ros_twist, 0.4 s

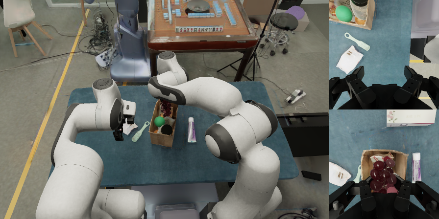R 558 40 226, 0 0 -100, -18 -98 0, 35. L 327 249 303, -1 -2 -100, -100 -1 1, 85. Camera -125 45 1134, 57 1 -82, 0 -100 -1

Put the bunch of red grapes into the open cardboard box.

right_twist: {linear: {x: -0.007, y: -0.006, z: -0.024}, angular: {x: 0.00, y: 0.00, z: 0.00}}
right_gripper: {position: 0.000}
left_twist: {linear: {x: 0.000, y: 0.000, z: 0.000}, angular: {x: 0.00, y: 0.00, z: 0.00}}
left_gripper: {position: 0.085}
